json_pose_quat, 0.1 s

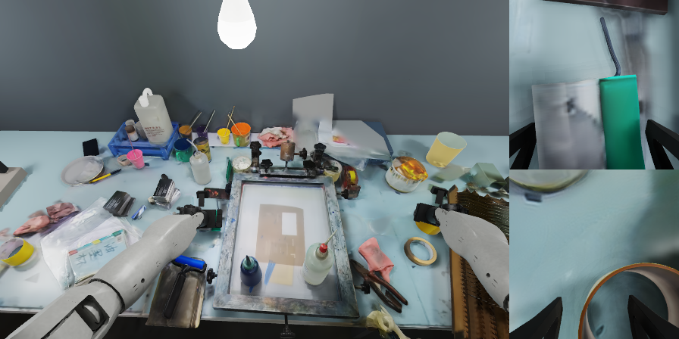R 676 -582 44, 53 -19 -82, -34 -94 0, 53. L 675 252 23, 48 -12 -87, -6 -99 11, 89. Base. Camera 156 59 898, 67 1 -74, 0 -100 -2
{"right": {"position": [0.676, -0.582, 0.044], "rotation": [0.051, 0.941, -0.163, 0.293], "gripper": 0.053}, "left": {"position": [0.675, 0.252, 0.023], "rotation": [0.059, 0.967, -0.014, 0.249], "gripper": 0.089}, "base": [0.000, 0.000, 0.000]}

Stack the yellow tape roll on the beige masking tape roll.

{"right": {"position": [0.677, -0.581, 0.044], "rotation": [0.051, 0.941, -0.162, 0.293], "gripper": 0.054}, "left": {"position": [0.677, 0.251, 0.018], "rotation": [0.035, 0.968, -0.009, 0.250], "gripper": 0.090}}
